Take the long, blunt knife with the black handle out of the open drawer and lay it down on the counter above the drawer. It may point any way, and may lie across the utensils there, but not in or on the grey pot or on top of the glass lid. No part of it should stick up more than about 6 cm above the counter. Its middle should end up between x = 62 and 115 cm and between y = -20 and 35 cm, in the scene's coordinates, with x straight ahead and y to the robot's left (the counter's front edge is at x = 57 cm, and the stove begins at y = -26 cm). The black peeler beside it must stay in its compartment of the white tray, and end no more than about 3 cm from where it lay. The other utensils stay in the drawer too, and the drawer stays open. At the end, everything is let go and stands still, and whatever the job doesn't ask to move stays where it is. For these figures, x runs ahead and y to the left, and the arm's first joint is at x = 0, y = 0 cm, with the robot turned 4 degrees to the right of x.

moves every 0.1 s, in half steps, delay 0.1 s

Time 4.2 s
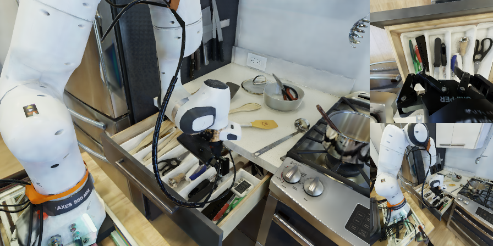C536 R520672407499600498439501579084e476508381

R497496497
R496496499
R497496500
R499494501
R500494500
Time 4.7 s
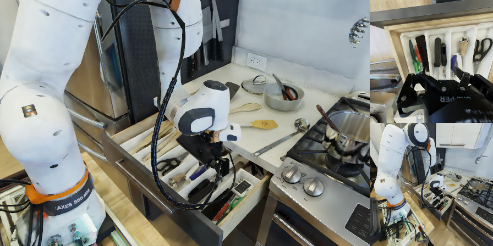C536 R520672406500600499439500579084e477508380

R500494500
hold
hold
hold
hold
hold
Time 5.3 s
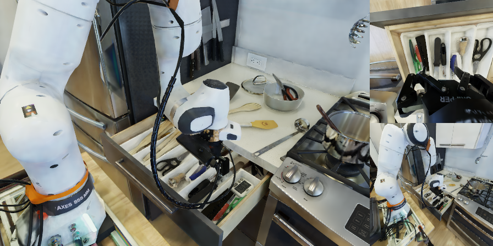C536 R520671406500600500439500579084e476508380

R499510499500500500460
R499520499500500500460
R500536500500500500460
R501552501500500500466
R503568503500500500476
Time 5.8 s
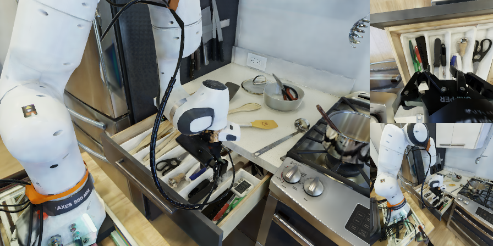C536 R519672406500600499439500579057e477508380

R506578506500500500486
R510582507501500499495
R514580509
R514568509
R514560509
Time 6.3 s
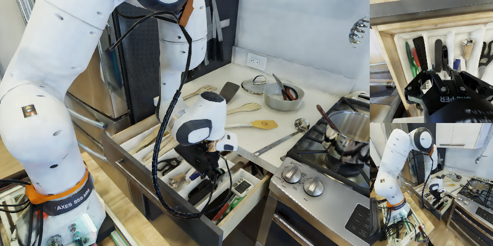C536 R518682405499600499439500579037e482515383

R514552509
R513548510
R511544509
R511538509
R510536507
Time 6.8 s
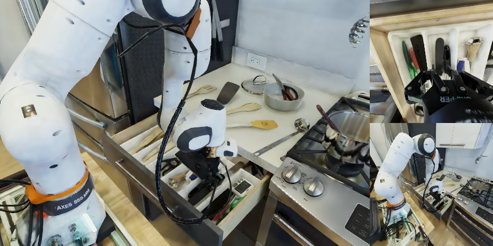C536 R519688405499600499439500579037e486521385

R510536507
R510538507
R508536506
R508532506
R508526506
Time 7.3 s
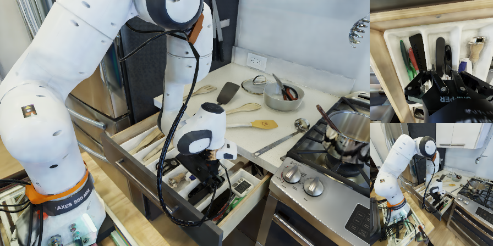C536 R519691406499600499439500579037e487523386

R508522506
R508520506
R507518504
R506514503
R504508501
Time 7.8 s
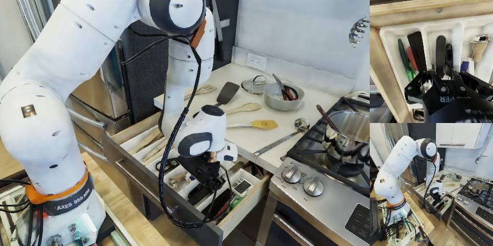C536 R519693406500600500439500579037e488525387

hold
hold
hold
R501500499500500500463
R501498499500500500463
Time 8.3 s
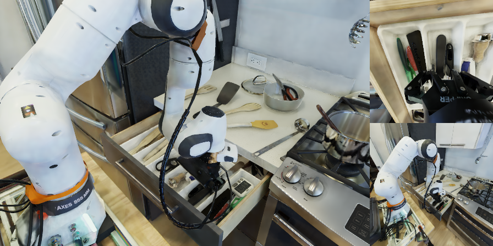C536 R520694407500600500439500579036e489526387

R500498497499500501466
R499498499499500501473
R496496499499500501473
R496494499499500501473
R496480499496500504490
R496466499493500507490
R494434497484500518490
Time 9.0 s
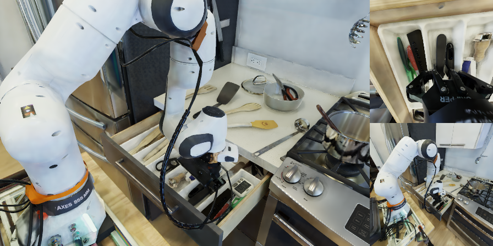C536 R520693406500600500439500579027e488525386

R494402497476500529490
R490376496470500538490
R489360494467500541490
R468362478466502539490
R448374458464502538490
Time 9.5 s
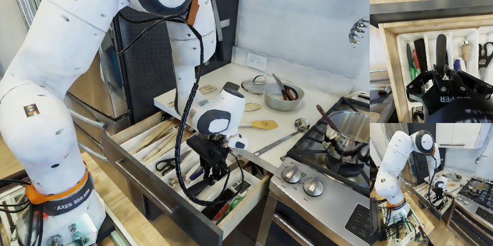C536 R519677406476596485438497578027e481515385

R427390440470502527490
R416400428476502518490
R431388438487502501490
R448368450496502490490
R472352471507504476490
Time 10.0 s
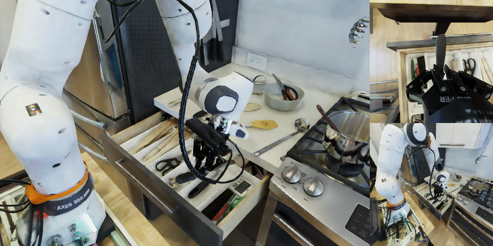C536 R510663399465590476438496578027e473506380

R486344486515504466490
R489380489512504472490
R483424486507504479490
R480462486500502486490
R483486486497502491490
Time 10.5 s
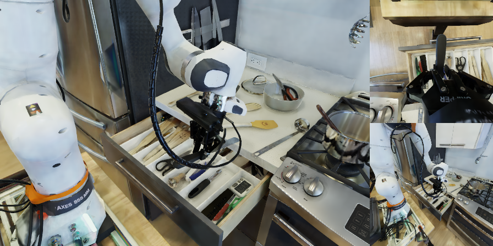C536 R509642399476596485438497578027e457492368

R489496489496502493490
R493496490496504493490
R496492493497504494490
R496490496
R499490499
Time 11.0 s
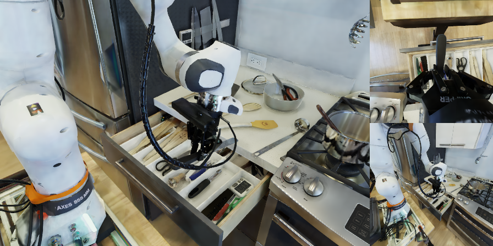C536 R508642397478596484439500579027e455491367

R500494500
R501498499
hold
hold
hold
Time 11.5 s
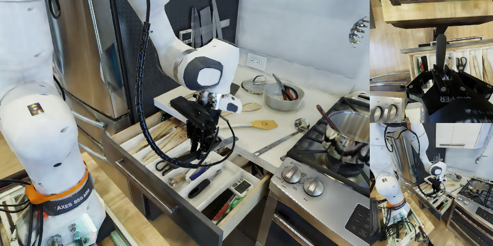C536 R508641397479596484439500579027e454491366

hold
R512500524500502500490
R524496547500506500490
R537498573500508500490
R543502590500512500490
R533508580499510504490
R530512582500512506490
R532512587501514507490
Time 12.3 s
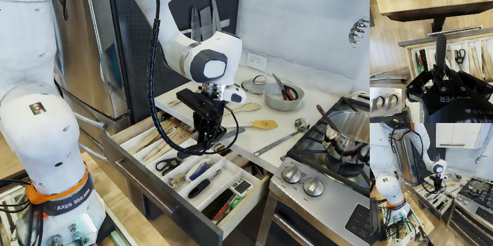C536 R514640407483597485442502582027e456492369

R530512588501516507490
R533512594500516508490
R534512598499516507490
R536514602500516506490
R537516606501516507490
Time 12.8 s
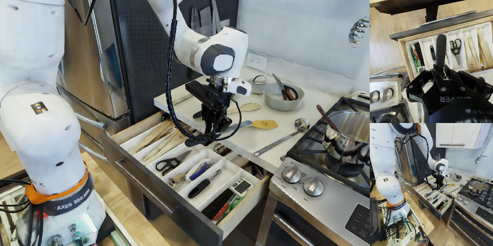C536 R521640422483598488449502586027e461497376

R537518606501516507490
R538518605501516507490
R526518581500512508490
R526518581500512508490
R527518585500514508490
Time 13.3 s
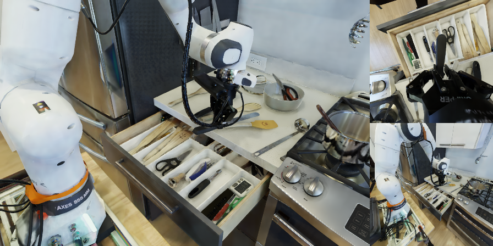C536 R528641437485598490456502590027e467503384

R533518594501514507490
R537522601501514507490
R538526602501514510490
R537528598501512510490
R540536595501512510490
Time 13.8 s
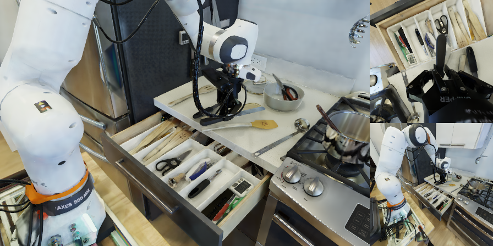C536 R536642452485599492463502593027e472511390

R540544592500510508490
R537546587501510510490
R532550575501508510490
R525550563501506510490
R519546551501504510490
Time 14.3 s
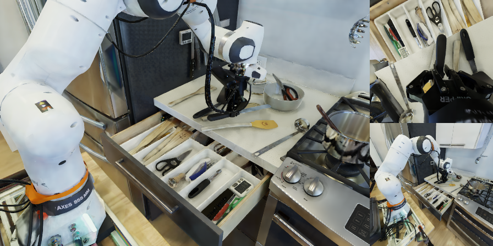C536 R544647465486599493467502594027e478523398

R512540544501504510490
R504530535501504510490
R497528528501502510490
R493526521501502510490
R488528517501502510490
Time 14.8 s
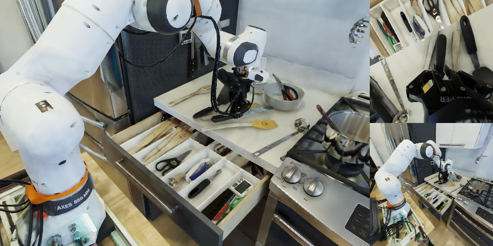C536 R548653470486599493468502595027e481531401

R487528515501502510490
R487530515501502510490
R487528515501502510490
R487524515501502510490
R487518513501502510490
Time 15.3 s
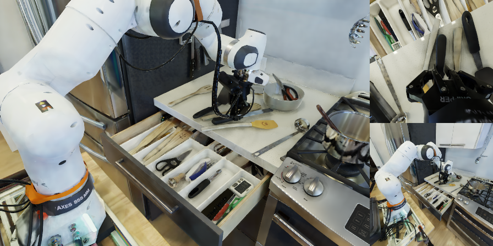C536 R549656470486599492468503595027e482534402

R487514513501502510490
R486512511501502510490
R484510510501502510490
R484510510501502510490
R487510510503502509490
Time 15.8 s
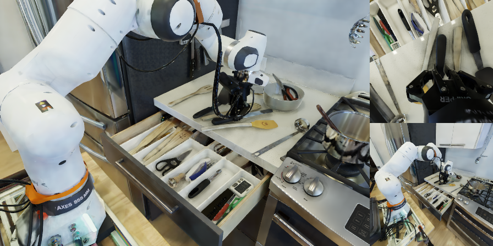C536 R548656471485599492468502595027e482535402

R493508507503502506490
R497504503
hold
hold
hold
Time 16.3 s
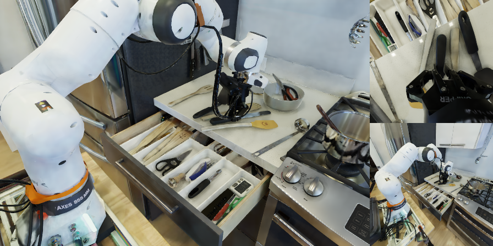C536 R547658472482598493469501595027e483537403

R499498499500498500515
R499498499500498500515
R499498499500498500515
R499498499500498500507
R499496499
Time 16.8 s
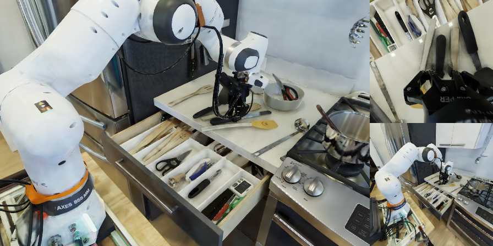C536 R547658472481598494469500595042e483537402

R499494499
R499468499
R499444499
R492406494
R482380490
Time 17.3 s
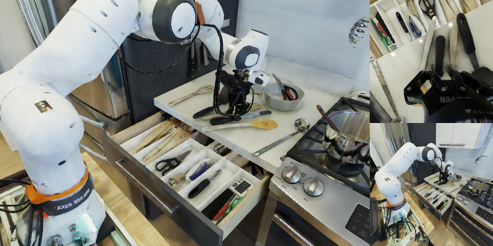C536 R547654472481598494469500595041e482535402

R470376484
R458386477
R455422474497502500540
R458452474497502500540
R469480477496502499540
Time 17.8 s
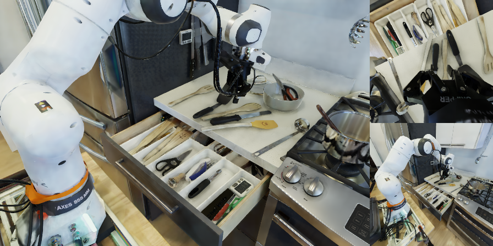C536 R545634472481598495468499595049e478524398

R479496481496504499530
R485502484496504499521
R489502489497504497512
R490498490
R492498491
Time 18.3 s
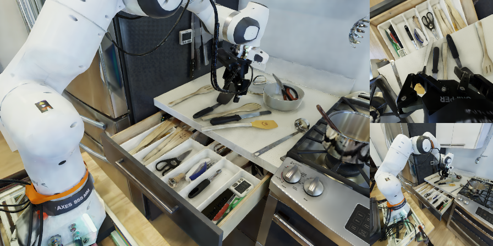C536 R542633471480598494467499595084e477521397

R496496493
R499498496
R504500499
R506502497
R507504499
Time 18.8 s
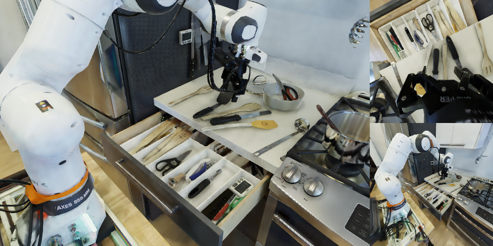C536 R541632470480598494469500595083e475519396

R507504499
R506502500
hold
hold
hold
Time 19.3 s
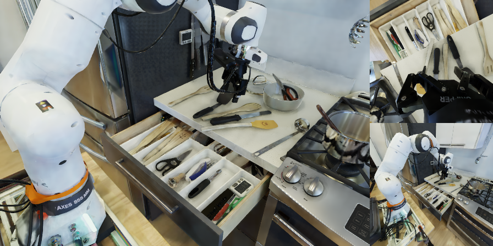C536 R541632470481598494469500595083e475519396

hold
hold
hold
hold
hold
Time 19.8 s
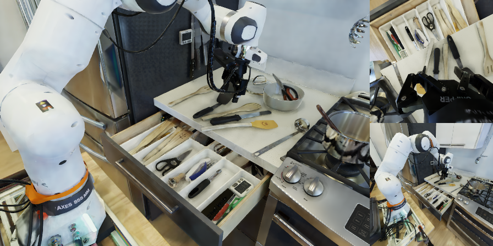C536 R541632470482598493469500595083e475519396

hold
hold
hold
hold
hold
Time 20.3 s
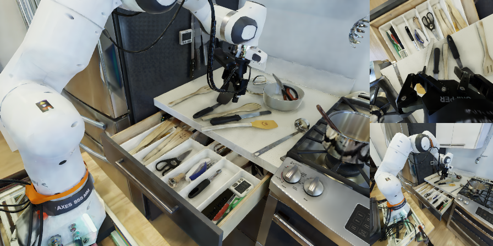C536 R541632470482598494469500595083e475519396

done
